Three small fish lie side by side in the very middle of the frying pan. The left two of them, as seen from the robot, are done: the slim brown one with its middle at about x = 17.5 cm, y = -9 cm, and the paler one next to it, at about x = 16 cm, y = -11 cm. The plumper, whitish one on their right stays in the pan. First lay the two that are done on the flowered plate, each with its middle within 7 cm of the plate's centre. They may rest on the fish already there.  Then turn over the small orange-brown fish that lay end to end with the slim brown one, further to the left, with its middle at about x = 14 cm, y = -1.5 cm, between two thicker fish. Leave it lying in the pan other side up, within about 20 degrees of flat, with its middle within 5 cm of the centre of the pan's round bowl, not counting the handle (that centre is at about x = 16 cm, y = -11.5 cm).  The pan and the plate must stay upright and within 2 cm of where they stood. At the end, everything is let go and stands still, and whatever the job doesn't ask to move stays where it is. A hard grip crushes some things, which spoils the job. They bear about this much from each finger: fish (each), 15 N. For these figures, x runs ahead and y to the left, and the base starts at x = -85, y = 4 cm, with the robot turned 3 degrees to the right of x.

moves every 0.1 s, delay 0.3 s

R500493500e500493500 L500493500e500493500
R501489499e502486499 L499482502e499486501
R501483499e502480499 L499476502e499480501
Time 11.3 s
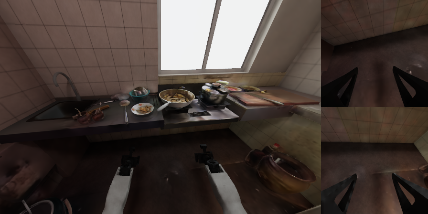C531 R589687363507560580599487501089e583657212 L442691359489563577599517501089e454657208 E500531

R500479499e501478499 L499475501e499478501
R501479499e501477499 L499476501e499477500
R501480499e502477499 L499477500e500477500
R501479499e502477499 L499476501e500477500
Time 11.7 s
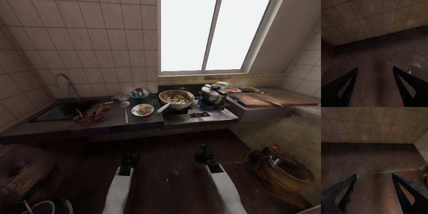C530 R588685367507560580599487500089e581655215 L440688363489563577599517500089e452655212 E500531

R500479499e501477499 L499476501e499477500
R500479499e501477499 L499476500e499477500
R500479499e502477499 L499476500e499477500
R501479499e502477499 L500477501e500478500
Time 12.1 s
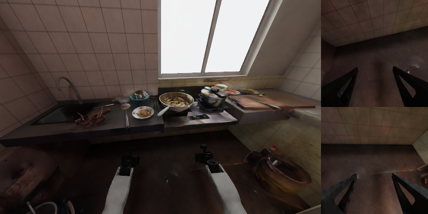C531 R589685367507560580599487502089e583656215 L441689362488563577599517501089e454656211 E500531

R500479499e501478499 L499477501e500478501
R500479499e501477499 L499476501e500478500
R500479499e501477499 L499476500e499477500
R501479499e502477499 L499476500e499477500
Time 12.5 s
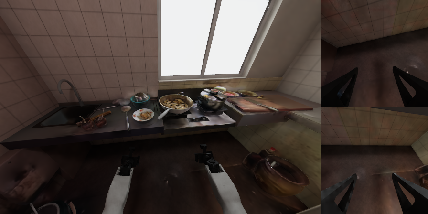C531 R586685366508560580599487500089e578656214 L438689363489563577599517500089e449656212 E500531

R501479499e502477499 L499476501e499477500
R500479499e501477499 L500477501e500477501
R500479499e501477499 L500476501e500477500
R500479499e501478499 L499476500e500478500
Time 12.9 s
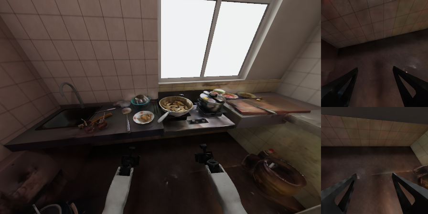C531 R587685367508560579599487500089e579656215 L439689364489563577599517500089e449656214 E500531

R500479499e501478499 L499476501e499478500
R500479499e501477499 L500477500e499477500
R500479499e501477499 L499476500e499477500
R500479499e501477499 L499476501e500477500
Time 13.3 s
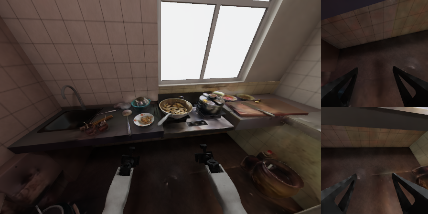C531 R587683365508560580599487500089e580654213 L440687361489563577599517500089e451654211 E500531

R500479499e500477499 L499476501e500477501
R500479499e500477499 L499476501e500477500
R500479499e500477499 L500476500e499477500
R501479499e501478499 L500477500e499478500
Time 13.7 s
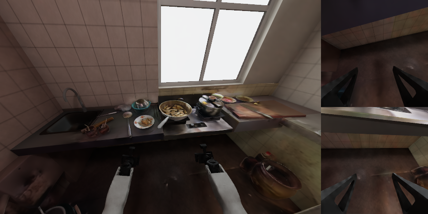C531 R586687364508560580599487500089e578658212 L438691360489563577599517500089e449658210 E500531

R501479499e501478499 L499477501e499478500
R500478499e501478500 L499476501e500478501
R500478499e500477500 L499476501e500477500
R500478500e500477500 L499476500e500477500
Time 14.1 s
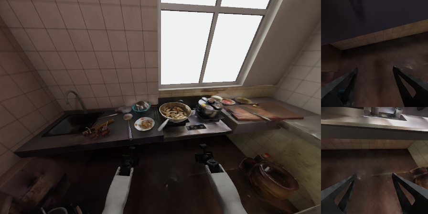C531 R585684366508560580599487500089e578655214 L438688363489563577599517500089e449655212 E500531

R500478500e500477500 L500476500e499477500
R501478499e501477500 L500477500e499477500
R501478499e501477499 L499477501e499477500
R500478499e500477500 L499476501e500477501
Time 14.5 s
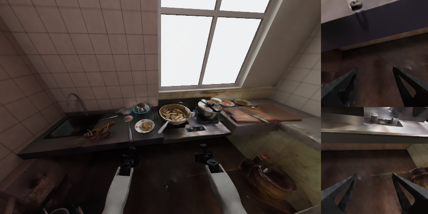C531 R585686366509560579599487499089e575657214 L437690365490563577599517499089e446657214 E500531

R500478500e500478500 L499476501e500478500
R500478500e500478500 L499476500e500478500
R500478500e500477500 L499476500e499477500
R500478499e500477499 L500476501e499477500
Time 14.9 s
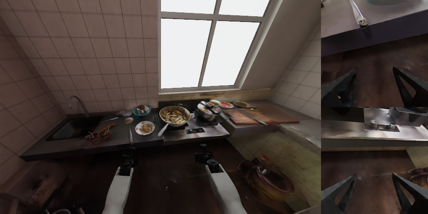C530 R583684369507560580599487501089e576655217 L435688365489563577599517501089e447655214 E500531

R500478499e501477499 L500476501e499477501
R500478499e501477500 L499477500e500477500
R500478499e500477500 L499477500e500477500
R500478499e500477500 L500476501e500477500
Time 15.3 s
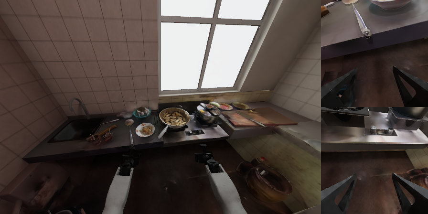C531 R588685366507560580599487501089e581656214 L440689362489563577599517500089e451656211 E500531

R500478500e500478500 L500476501e499478501
R500478500e501478500 L499476501e499478500
R501478500e501477500 L499477500e500478500
R500478499e500477500 L499477500e500477500
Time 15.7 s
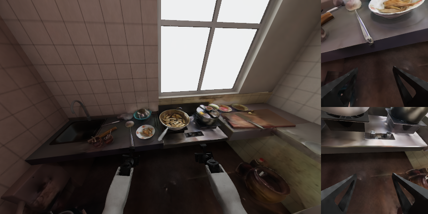C531 R584690367508560580599487500089e576661215 L436694364489563577599517500089e447661213 E500531

R500478499e500477499 L499476501e499477500
R500478499e500477500 L499476501e499477501
R500478500e500477500 L499476501e500477500
R500478500e500477500 L500476500e500477500
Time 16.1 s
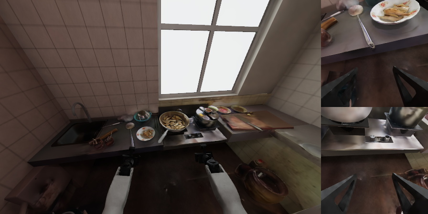C531 R589686365508560580599487500089e581657213 L441690361489563577599517500089e452657210 E500531

R500478500e501478500 L500476500e500478500
R500479499e501478499 L499476501e499478500
R500478499e500478499 L499477501e499477501
R500478499e500477500 L500476501e499477500
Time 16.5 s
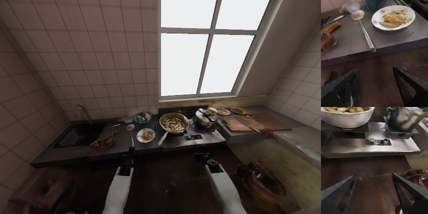C531 R589688368508560579599487500089e581659217 L441692366489563577599517500089e451659215 E500531

R500478500e500477500 L500476500e500477500
R500478500e500477500 L499476500e500477500
R500484500e500483500 L499483500e500483500
R501491499e501490500 L499489501e499490501
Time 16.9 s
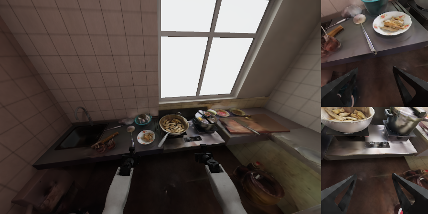C531 R587687368507560580599487501089e581658216 L439691363488563577599517501089e452658213 E500531

R501496499e501496500 L500495501e499496501
Re500497500 L499497501e500497500
Re500498500 L499497500e500498500
Re500498500 L500498500e500498500
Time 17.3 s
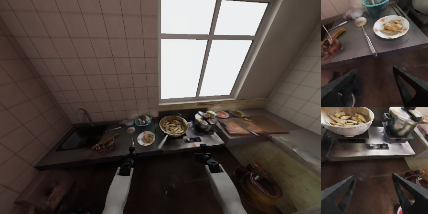C531 R587685368508560580599487500089e580656216 L439689364489563577599517500089e450656213 E500531

hold
L499498501
L499497500
L500498500
hold
hold
L500498500
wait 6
R492491498498493498460 L496494500501501499460
R485483495496486495460 L491489500502502498460
R486476495496483492468 L488486499503503498465
R491475496496484492489 L485486499503502499486
R490476496496484492500 L488488498502502499500
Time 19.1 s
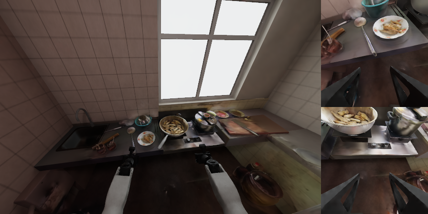C531 R583685366502563578599487508064e583656216 L439688364491563577599516499064e450656213 E500531

R487474497496483493500 L490488499502503498500
R487475497496483493500 L490487499503503498500
R490475499497483492500 L486487499503502499500
R488476500497483492500 L488487498503503498500
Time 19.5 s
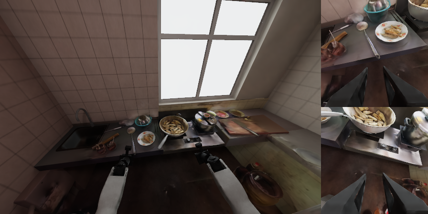C531 R575678363489569572592480533042e600652218 L434684364495560580599513496039e445655212 E500531

R487477500496484492500 L490487498503503498500
R487478501497484492500 L488487499502503499500
R486479502497483493500 L489487499502503498500
R487482503497484493500 L488487499503503498500
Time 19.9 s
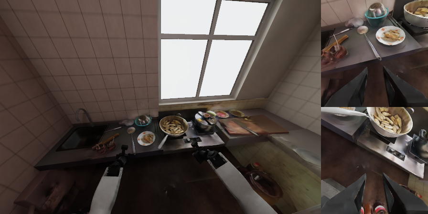C531 R568671360478575562579476557042e617645226 L430679364500557583599511493039e440654211 E500531

R486482505497484493500 L488486499503502499500
R485484506497484493500 L490488498502502498500
R484485507497483493500 L490487499503503498500
R484486508498483493500 L489487499503503498500
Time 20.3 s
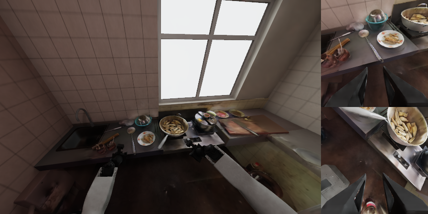C531 R559667358471582550560475576042e629636238 L425675364504553584599508490039e435653210 E500531

R483486509497483493500 L488488499502503499500
R480487508497483493500 L489487499502503499500
R479488509497482493500 L489486499503503498500
R478489509497481493500 L488486499503502498500
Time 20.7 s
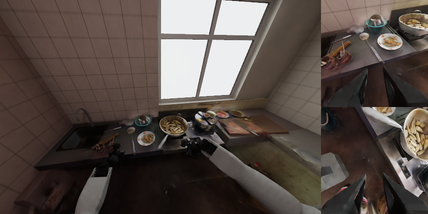C531 R550665357468587536538477590042e634627252 L421670363509550586599506487039e432652209 E500531

R477490510496482493500e484487537 L489488498502502498500
R475490511496482494500e480490536 L491488499502503498500
R470491509497482496500 L489487499503503499500
R472493505496482495500 L488487499503503499500
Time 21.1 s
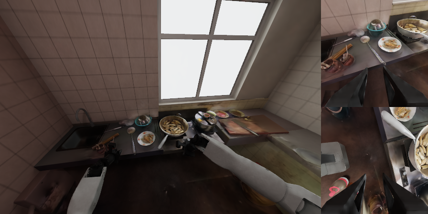C531 R543664356470593522513482597042e633620265 L417666363513547587599503484039e428651209 E500531

R476493508497483494500 L488488498502503498500
R485491510500491497500 L493493499
R484491508500492498500 L494493500501501499500
R485497502497489497500 L494493499502501499500
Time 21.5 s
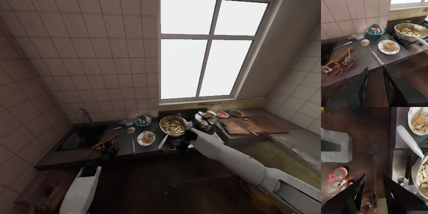C531 R533664357474596506486489598042e625617277 L413660363518543589598502479039e424650209 E500531

R486498503497489496500 L494492499
R489493506500494498500 L494495499501501500500
R490493505500495499500 L497496500
R492497502499494498500 L497496499500501499500
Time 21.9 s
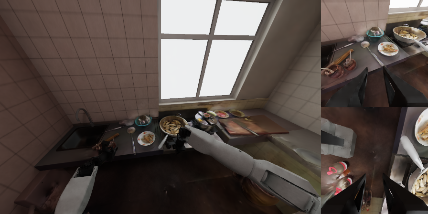C531 R528664358478598499472494596042e620614284 L410657363520540589597501478039e422649209 E500531

R492499502499494498500 L496495499501501499500
R492497503499495498500e494487513 L495495500
R490496503499495498500e494485514 L495497499500501499500
R491493505500494498500 L497496499
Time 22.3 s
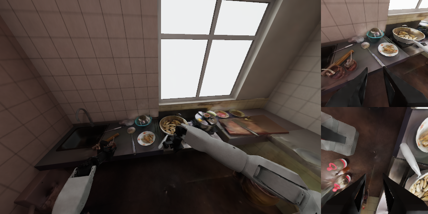C531 R524663358480598496464497593042e616612289 L409656363522539590597501476039e421648209 E500531

R494492506500496500500 L496496500501501499500
R497495502 L498497500
hold
hold
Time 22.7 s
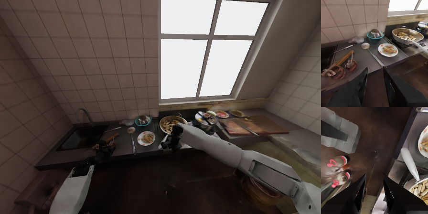C531 R521663359484598493457499591042e613609293 L408655363523538590597500475039e420648209 E500531

hold
B505499500
B510499499
B515498499
B518497500
B519497500
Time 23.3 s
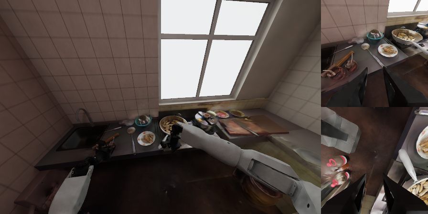C531 R520662359483598493457499590042e613609294 L407654363524537590597499475039e420648209 E500531

B519497500
B519497500
B519497500
B519497500
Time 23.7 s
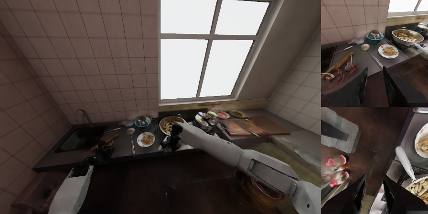C531 R519665356483598493457499590042e610612290 L405657360524537590597499474039e417651206 E500531

B519497500
B519496500
B519496500
B519496500
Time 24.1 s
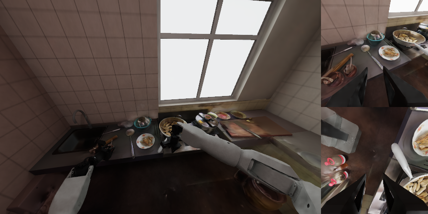C531 R519666358483598493456499590042e612612293 L406658361523537590597499476039e420651207 E500531

B519497500
B519497500
B519497500
B519497500
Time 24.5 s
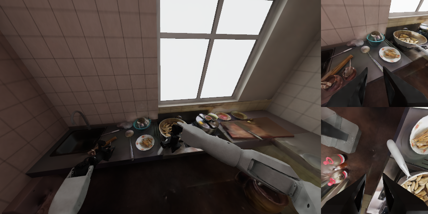C531 R522667354483598493456499590042e614613288 L409659357524537590597499475039e421652204 E500531

B519497500
B519497500
B519496500
B519496500
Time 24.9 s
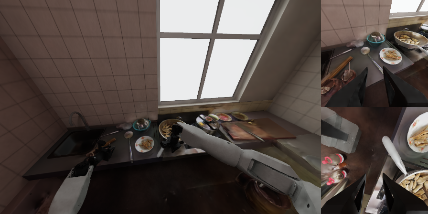C532 R521664357483598493456499590042e613611292 L407657360523537590597499475039e420650206 E500531

B519496500
B519497500
B519497500
B519497500
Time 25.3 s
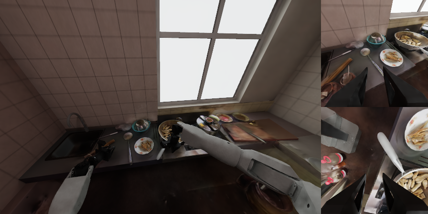C531 R522662358483598493458499591042e613609291 L408655363525537589596499474039e419648209 E500531

B519497500
B519497500
B519497500
B519496500
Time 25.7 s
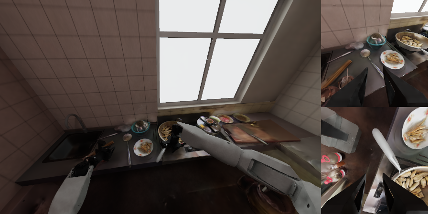C531 R518667361483598493456499590042e610614295 L404660363523537590597499475039e417653210 E500531

B519496500
B519496500
B520497500
B520497500
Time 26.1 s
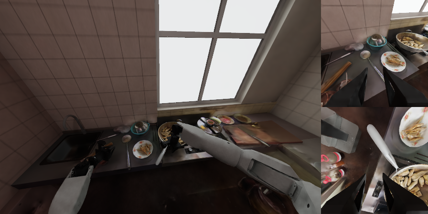C531 R516661357483598493456499590042e608608291 L403654360523537590597499475039e415647206 E500531

B519497500
B519497500
B519497500
B519497500
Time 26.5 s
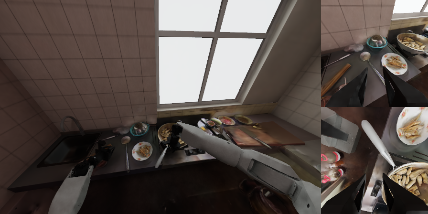C531 R522665360483598493456499590042e615612295 L409658362523537590597499476039e422651208 E500531

B519497500
B519496500
B519496500
B519496500
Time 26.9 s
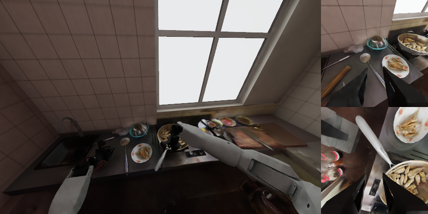C531 R517661358483598493456499590042e610608292 L404653361524537590597499475039e417647207 E500531

B519497500
B519497500
B519497500
B519497500
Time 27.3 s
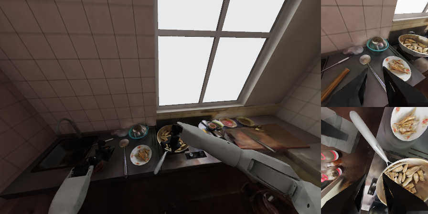C531 R522666357483598493455499590042e615612293 L409658360523537590597499476039e423651206 E500531

B519497500
B519497500
B519496500
B519496500
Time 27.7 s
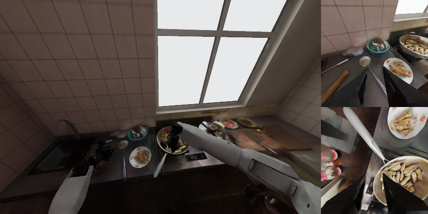C531 R521664357483598493456499590042e613611291 L408657360524537590597499475039e421650206 E500531

B519496500
B520497500
B520497500
B520497500
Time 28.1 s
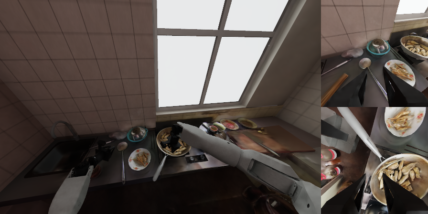C531 R520663352483598493456499590042e612610287 L406655355523537590597499475039e419649201 E500531

B519497500
B519497500
B519497500
B519496500
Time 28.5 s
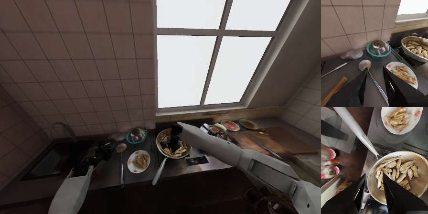C531 R523658359483598493456499590042e615605294 L410651363523537590597499475039e422644209 E500531

B519496500
B519496500
B519497500
B519497500
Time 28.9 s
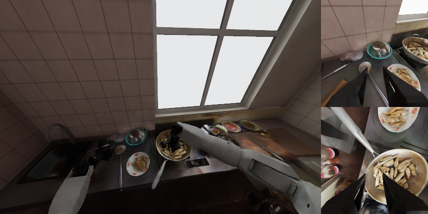C531 R522663355483598493456499590042e615610289 L409655357523537590597499475039e422649203 E500531

B519497500
B519497500
B519497500
B519497500
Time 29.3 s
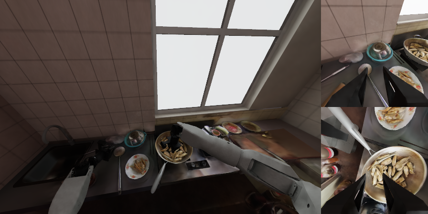C531 R520663357483598493456499590042e612610292 L407656360523537590597499476039e420649206 E500531

B519496500
B519496500
B519496500
B519497500
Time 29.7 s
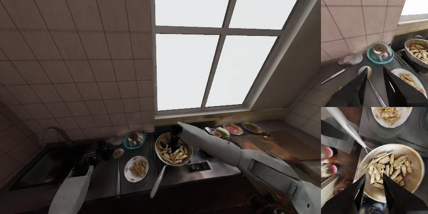C532 R517663358483598493456499590042e609610293 L404655361523537590597499475039e417648207 E500531

B519497500
B519497500
B519497500
B519497500
